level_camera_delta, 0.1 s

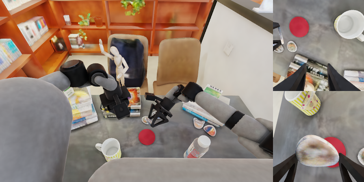R 75 558 339, -61 66 -43, -12 46 88, 63. L -60 443 313, 17 98 -11, -91 12 -40, 32. Base. Camera 675, 0 72 69, 100 -1 0

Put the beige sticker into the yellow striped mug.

R463486491490503514496 L500500500
